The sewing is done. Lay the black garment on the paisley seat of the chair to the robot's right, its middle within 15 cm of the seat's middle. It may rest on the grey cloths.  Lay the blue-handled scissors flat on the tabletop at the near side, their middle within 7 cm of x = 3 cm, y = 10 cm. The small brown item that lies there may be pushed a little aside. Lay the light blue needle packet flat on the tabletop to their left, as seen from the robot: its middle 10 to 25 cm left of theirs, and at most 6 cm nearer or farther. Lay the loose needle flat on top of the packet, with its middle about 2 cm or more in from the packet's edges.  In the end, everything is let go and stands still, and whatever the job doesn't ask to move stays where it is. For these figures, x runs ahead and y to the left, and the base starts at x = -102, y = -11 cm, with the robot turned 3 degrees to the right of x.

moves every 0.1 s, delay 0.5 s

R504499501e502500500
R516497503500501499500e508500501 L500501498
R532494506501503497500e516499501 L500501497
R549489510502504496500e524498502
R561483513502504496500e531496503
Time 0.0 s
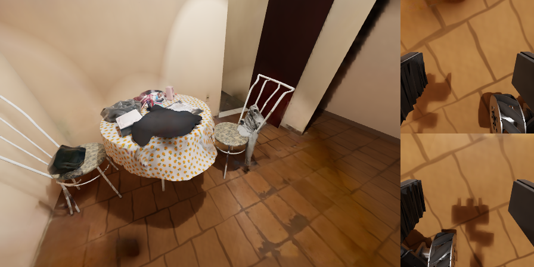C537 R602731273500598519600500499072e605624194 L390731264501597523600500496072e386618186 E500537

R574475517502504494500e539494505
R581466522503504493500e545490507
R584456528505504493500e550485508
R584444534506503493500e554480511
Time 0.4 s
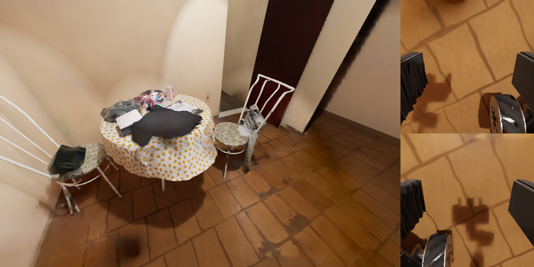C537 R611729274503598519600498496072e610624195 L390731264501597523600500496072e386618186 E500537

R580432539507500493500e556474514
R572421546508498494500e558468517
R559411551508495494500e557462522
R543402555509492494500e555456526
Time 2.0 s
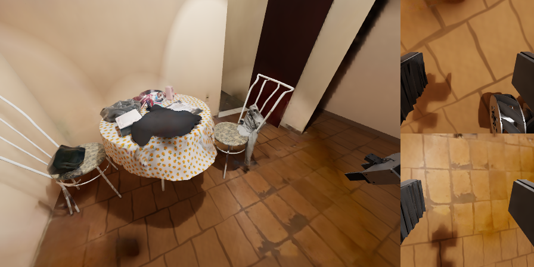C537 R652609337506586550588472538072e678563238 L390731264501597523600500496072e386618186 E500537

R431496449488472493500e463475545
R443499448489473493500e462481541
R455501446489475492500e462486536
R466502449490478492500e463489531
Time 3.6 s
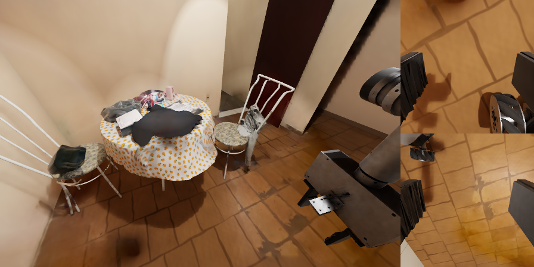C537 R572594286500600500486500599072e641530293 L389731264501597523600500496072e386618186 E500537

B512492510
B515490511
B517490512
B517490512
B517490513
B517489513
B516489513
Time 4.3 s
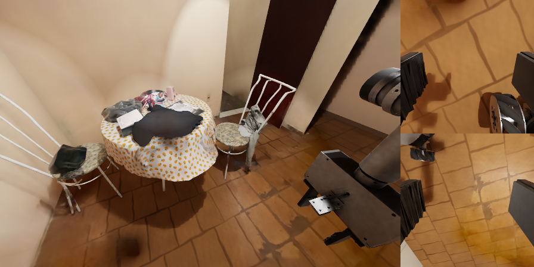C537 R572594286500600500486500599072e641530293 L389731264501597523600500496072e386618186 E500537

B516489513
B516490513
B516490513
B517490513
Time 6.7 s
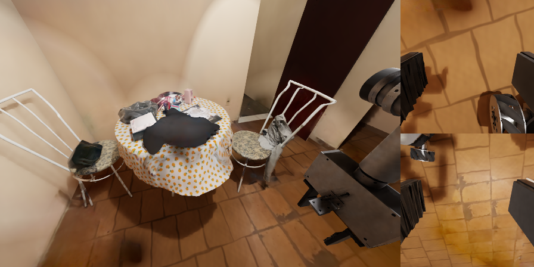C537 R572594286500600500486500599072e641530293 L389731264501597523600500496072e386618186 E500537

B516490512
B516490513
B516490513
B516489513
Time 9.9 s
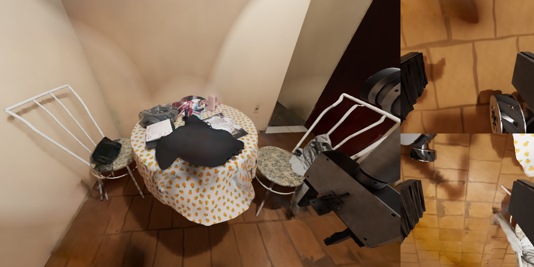C537 R572594286500600500486500599072e641530293 L389731264501597523600500496072e386618186 E500537

B516489513
B516489512
B516489513
B516489513
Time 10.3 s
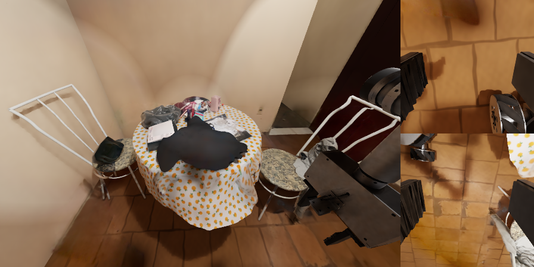C537 R572594286500600500486500599072e641530293 L389731264501597523600500496072e386618186 E500537

B516489513
B516489513
B516489513
B516489512
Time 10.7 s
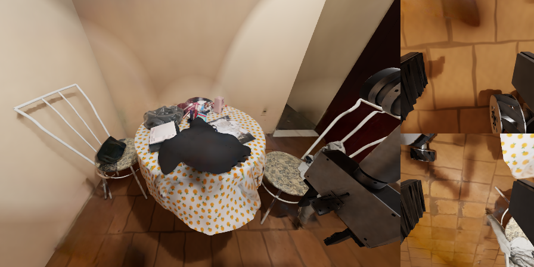C537 R572594286500600500486500599072e641530293 L389731264501597523600500496072e386618186 E500537

B516489512
B516489512
B516489513
B516489513
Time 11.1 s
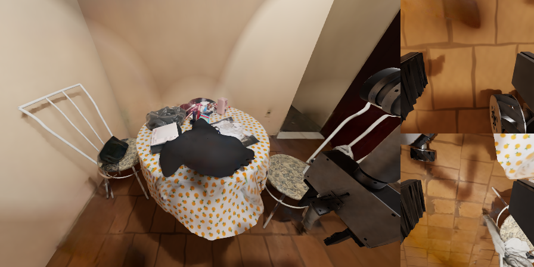C537 R572594286500600500486500599072e641530293 L389731264501597523600500496072e386618186 E500537

B516489513
B516489513
B516489513
B516489513
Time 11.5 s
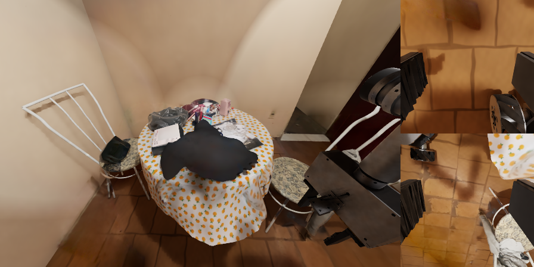C537 R572594286500600500486500599072e641530293 L389731264501597523600500496072e386618186 E500537

B516489513
B516489513
B516489512
B516489512
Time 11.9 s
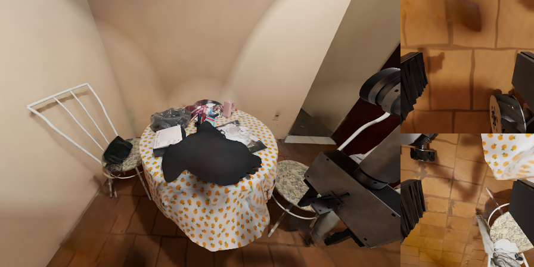C537 R572594286500600500486500599072e641530293 L389731264501597523600500496072e386618186 E500537

B516489512
B516489513
B516489513
B516489513
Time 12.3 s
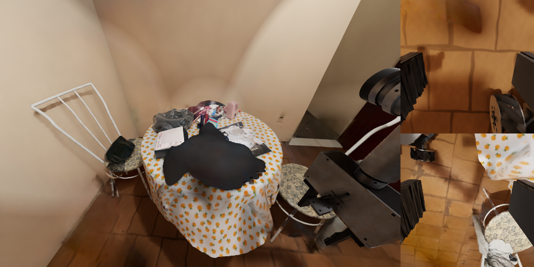C537 R572594286500600500486500599072e641530293 L389731264501597523600500496072e386618186 E500537

B516489513
B516489513
B516489513
B516489513
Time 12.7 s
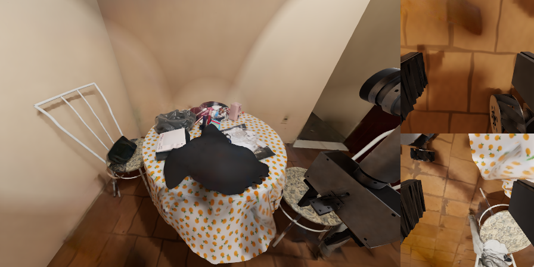C537 R572594286500600500486500599072e641530293 L389731264501597523600500496072e386618186 E500537

B516489513
B516489512
B516489512
B516489513
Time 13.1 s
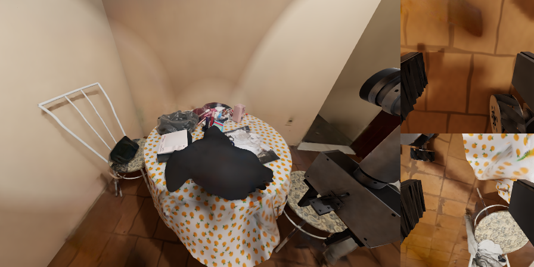C537 R572594286500600500486500599072e641530293 L389731264501597523600500496072e386618186 E500537

B516489513
B516489513
B516489513
B516489513
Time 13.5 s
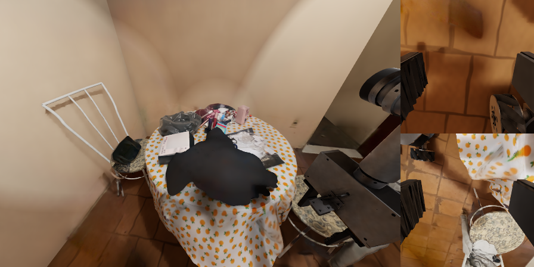C537 R572594286500600500486500599072e641530293 L389731264501597523600500496072e386618186 E500537

B516490513
B516490512
B516490512
B516490512
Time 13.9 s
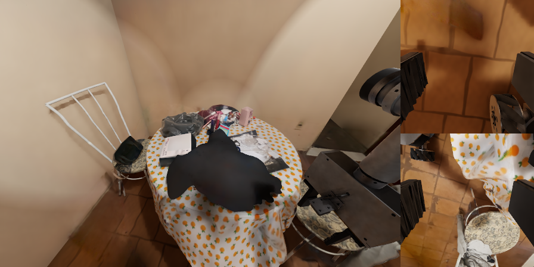C537 R572594286500600500486500599072e641530293 L389731264501597523600500496072e386618186 E500537

B516490513
B517490513
B517490513
B517490513
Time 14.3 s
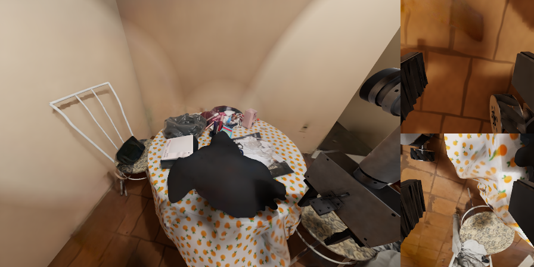C537 R572594286500600500486500599072e641530293 L389731264501597523600500496072e386618186 E500537

B517491513
B517491513
B517491512
B517490512
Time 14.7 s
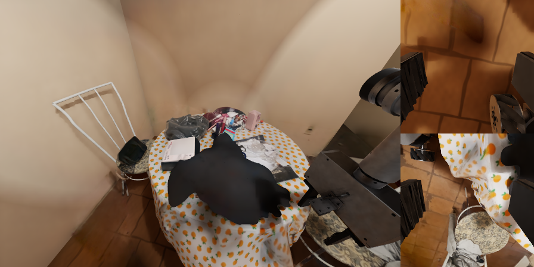C537 R572594286500600500486500599072e641530293 L389731264501597523600500496072e386618186 E500537

B517490512
B517490513
B517490513
B516490513
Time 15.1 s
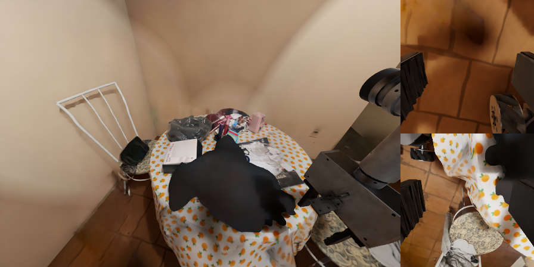C537 R572594286500600500486500599072e641530293 L389731264501597523600500496072e386618186 E500537

B516490513
B516491513
B517491513
B517491513
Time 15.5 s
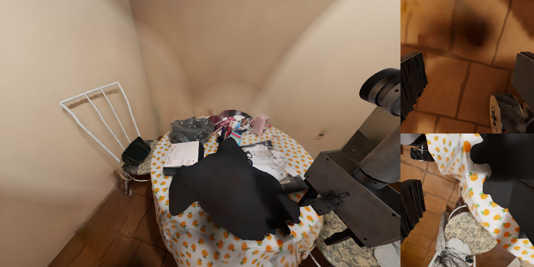C537 R572594286500600500486500599072e641530293 L389731264501597523600500496072e386618186 E500537

B517490512
B517490512
B517490513
B517490513
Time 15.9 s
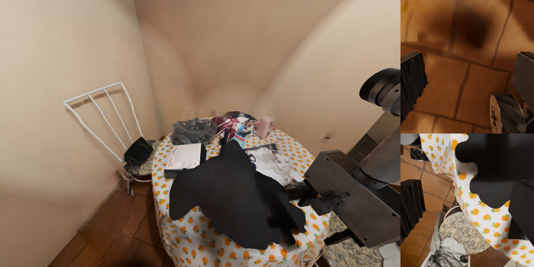C537 R572594286500600500486500599072e641530293 L389731264501597523600500496072e386618186 E500537

B513493509
B508495506
hold
hold
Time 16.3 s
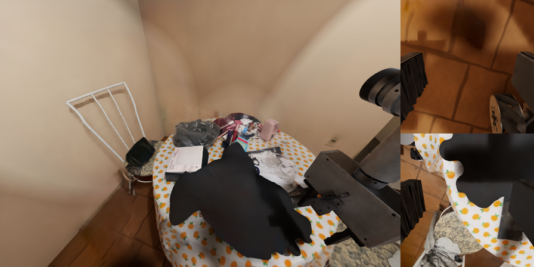C537 R572594286500600500486500599072e641530293 L389731264501597523600500496072e386618186 E500537

hold
hold
hold
R489508504502499500495
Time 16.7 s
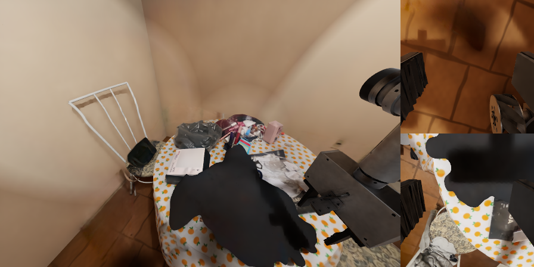C537 R572594286500600500486500599072e641530293 L389731264501597523600500496072e386618186 E500537

R478515508504499500495
R472518510505500500492
R469521511506500501493
R470522510506499501491e470497510
R472522510505499500492e470497509
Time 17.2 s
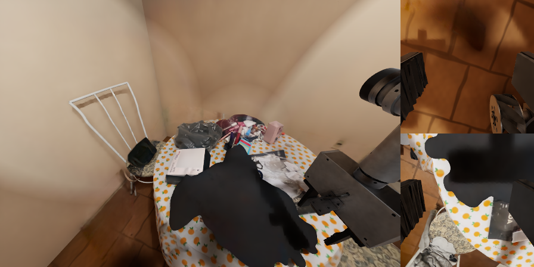C537 R571594286500600501486499599071e639530294 L389731264501597523600500496072e386618186 E500537

R481519507504499500495
R491516502
R496515501
R498515501
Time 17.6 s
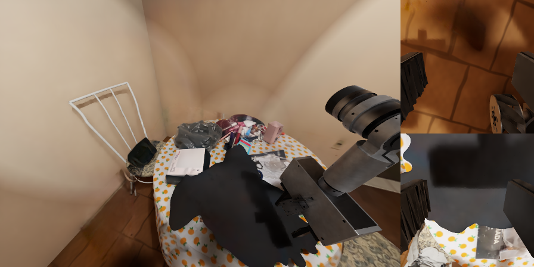C537 R558603291499600509486491599061e629531299 L389731264501597523600500496072e386618186 E500537

R500514500
R500514499e497498500
R500508500500500500460e498495500
R501502500500500499460
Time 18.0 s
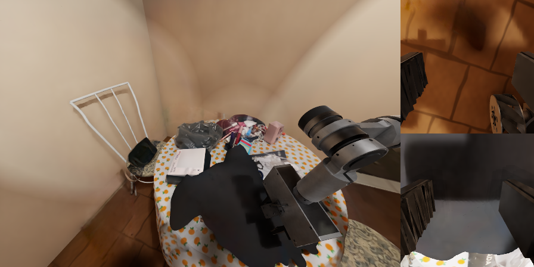C537 R551610294498599514485486598056e621531301 L389731264501597523600500496072e386618186 E500537

R501501499500500499469
R500500500500500500480
R500500500500499500490
R500500500500498500492
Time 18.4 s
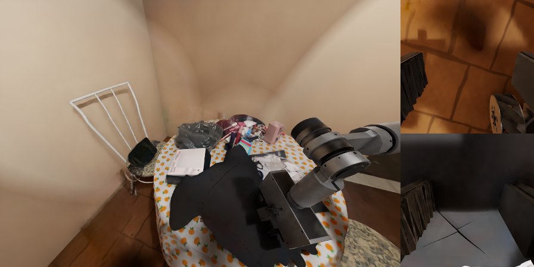C537 R551615294498599514486486598043e620532302 L389731264501597523600500496072e386618186 E500537

R500500500500500500492
R500500500500500500492
R499488501
R499477502
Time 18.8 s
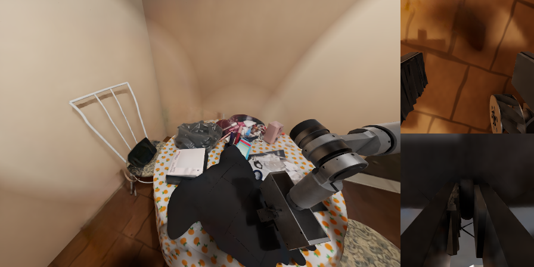C537 R551616294499599514486486598009e620532302 L389731264501597523600500496072e386618186 E500537

R497469504500500502492
R495465505500500504492
R494455510499500510492
R493446514497500516492
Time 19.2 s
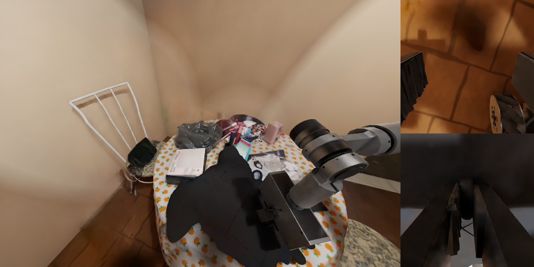C537 R551615294499599513485487598009e620531302 L389731264501597523600500496072e386618186 E500537

R493444516497500519492
R494447516498500518492e536497482
R496459512498500513492e524496486
R498473508499501509492
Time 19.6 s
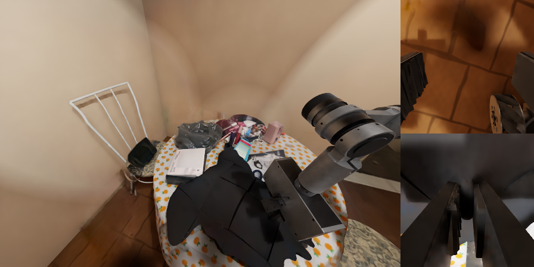C537 R550602295495599512484487598009e624527299 L389731264501597523600500496072e386618186 E500537

R498486504499501505492
R499496501
hold
hold
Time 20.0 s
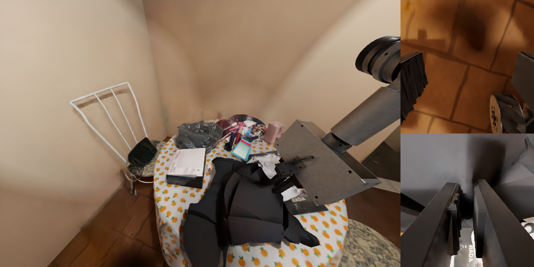C537 R547580301471595508486487598009e638525293 L389731264501597523600500496072e386618186 E500537

hold
hold
hold
hold
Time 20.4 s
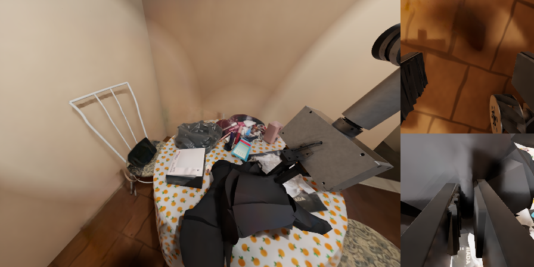C537 R547575303465593508487487598009e641525291 L389731264501597523600500496072e386618186 E500537

hold
R499485503502501503492
R498470505503502507492
R496451508505503512492
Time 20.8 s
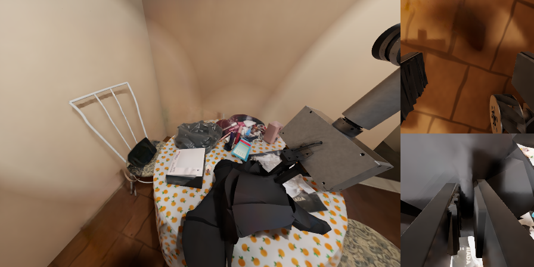C537 R547575302465593508487487598009e641525291 L389731264501597523600500496072e386618186 E500537

R496437511507505514492
R504432511508506517492
R512432510509506519492
R538452508509510511492
R559472504508515503492
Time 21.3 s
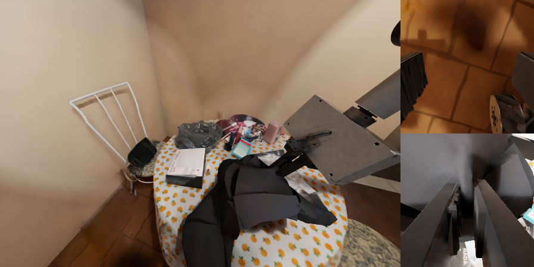C537 R546566304458590511490483598009e643524289 L389731264501597523600500496072e386618186 E500537

R568487501507515500492
R569495500507514500492
R570499499507514500492
R570499499506513501492
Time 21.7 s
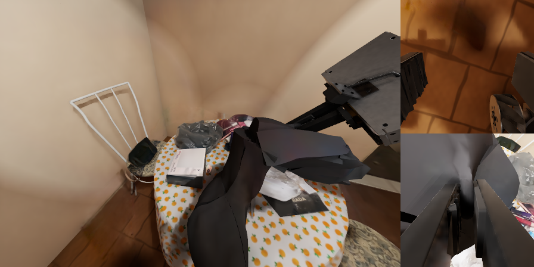C537 R550540308441577526505471595009e652523281 L390731264501597523600500496072e386618186 E500537

R568499499506513501492
R569500498506513500492
R570501496506513500492
R569502494506514500492
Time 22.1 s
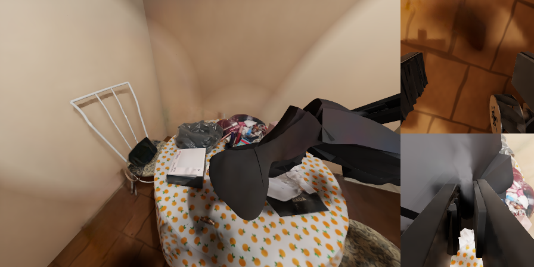C537 R579535308449573546524461589009e666531269 L390731264501597523600500496072e386618186 E500537

R569503492504515499492
R567505491500515497492
R568506489499515497492
R567507487499515497492
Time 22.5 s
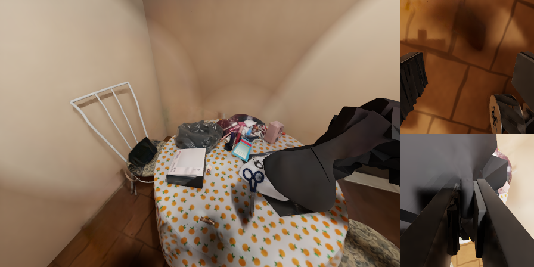C537 R609535306460569561540453579009e674544258 L390731264501597523600500496072e386618186 E500537

R568508486499516497492
R568508485499516497492
R565510485499515497492
R566513485499516497492
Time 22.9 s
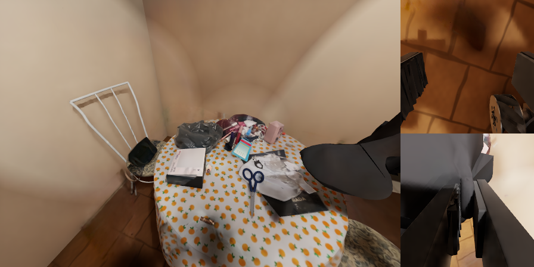C537 R639537302478568570553448567009e677553252 L390731264501597523600500496072e386618186 E500537

R560526487497517497492
R556539488495517497492
R539555491489509499492
R522565494484502503492
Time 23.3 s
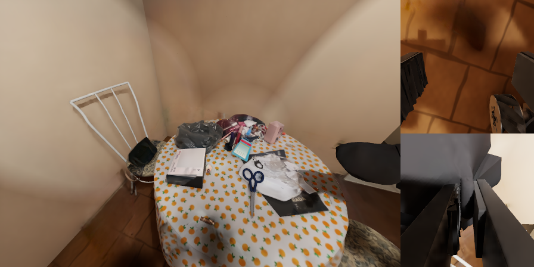C537 R668541296498569572564445554009e678558249 L390731264501597523600500496072e386618186 E500537

R510570498483501504492
R501572500484501504492
R498572500485500504492
R498571500485500504492
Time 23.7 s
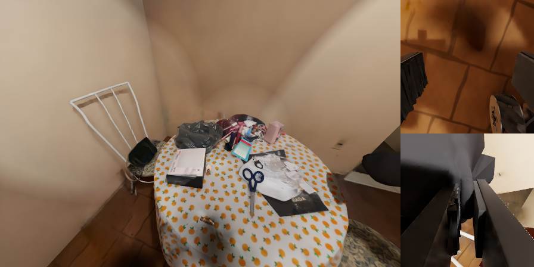C537 R692554290517573566572445542009e678568240 L390731264501597523600500496072e386618186 E500537

R498571500485500503492
R498571499485500503492
R497572498485500503492
R498570500485501503492
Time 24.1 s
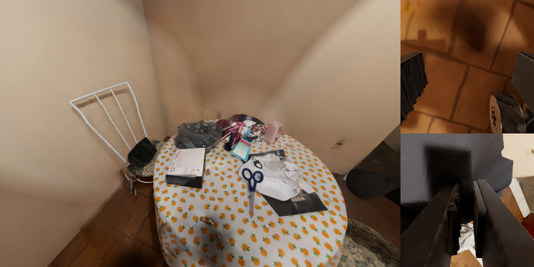C537 R696583290514587547575460552009e675581229 L390731264501597523600500496072e386618186 E500537

R496564492488500503492
R495556486491500502492
R493547478495500501492
R492542471
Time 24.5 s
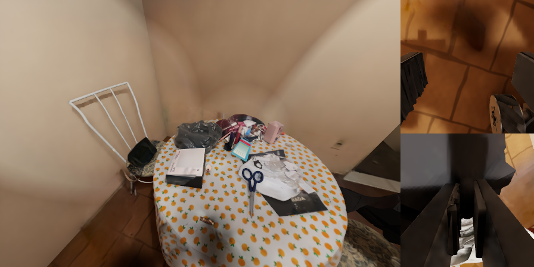C537 R696613290509596527577476559009e671589221 L390731264501597523600500496072e386618186 E500537

R492539469
R494539469
R494536472
R495533475
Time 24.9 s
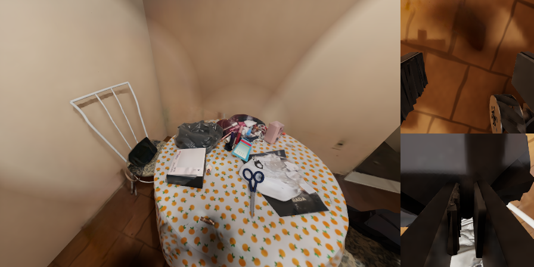C537 R694638287506599513578487562009e668593216 L390731264501597523600500496072e386618186 E500537

R496531477
R496532477
R496528480
R497524482
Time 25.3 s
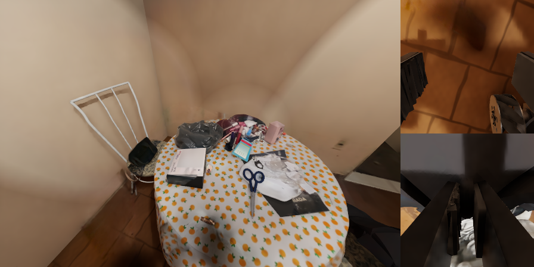C537 R691655275506599512577488562009e659600204 L390731264501597523600500496072e386618186 E500537

R499514488
R500504494
R501501498
R500501498
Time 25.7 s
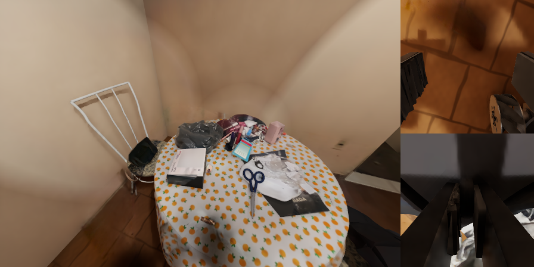C537 R690667268506599514577487562009e652603195 L390731264501597523600500496072e386618186 E500537

R500500498
hold
hold
R500501498
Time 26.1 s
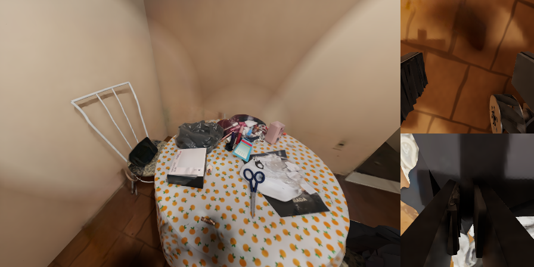C537 R689672264506599513577487562009e649604193 L390731264501597523600500496072e386618186 E500537

hold
hold
hold
hold
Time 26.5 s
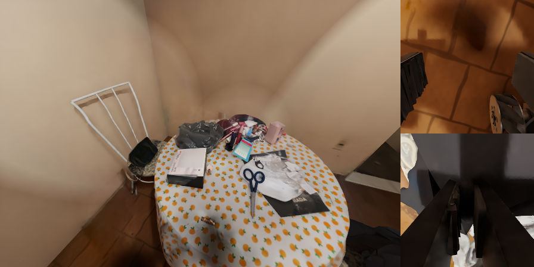C537 R689672264506599513578487562009e649604193 L390731264501597523600500496072e386618186 E500537

hold
R501500499500500500522
R501500499500500500522
R501500499500500500508
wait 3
R500486499
R500471499
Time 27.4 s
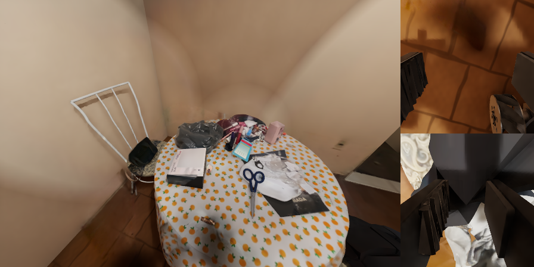C537 R689672264506599512578488561030e649604193 L390731264501597523600500496072e386618186 E500537

R501457500
R500449501
R497443503500504500500
R494440504500508501500
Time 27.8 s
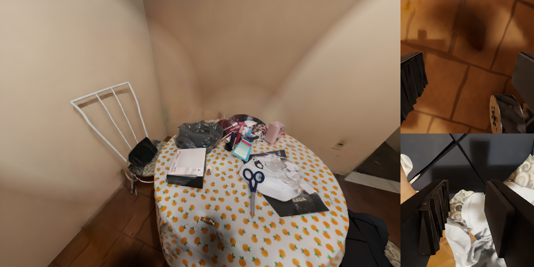C537 R689671263505599512578488561030e650603192 L390731264501597523600500496072e386618186 E500537

R492438506500509501500
R490438507499509502500
R485440510499509502500
R481441512500510501500
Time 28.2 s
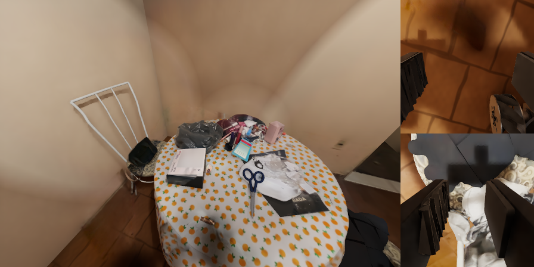C537 R688653263505599512579489560030e656597192 L390731264501597523600500496072e386618186 E500537

R470449516500511501500
R460457520500512502500
R452471523500510501500
R447482525499510500500
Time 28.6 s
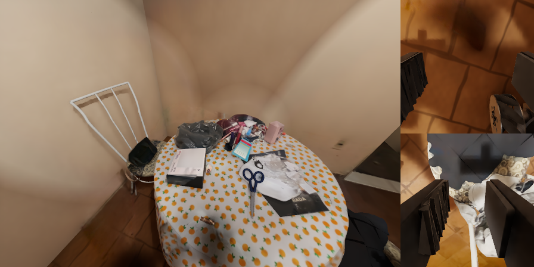C537 R683627266503599510588493548030e666588200 L390731264501597523600500496072e386618186 E500537

R443491525499509500507
R442497525499508500507
R443499524498509501500
R443500523498508500500
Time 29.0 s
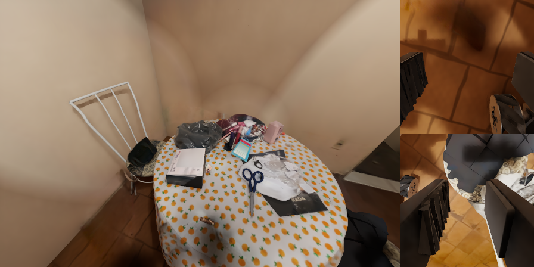C537 R669606273502600508595495530030e674580216 L390731264501597523600500496072e386618186 E500537

R443500523498508500505
R443501522498508500505
R443501522498508500500
R444501522498509500500
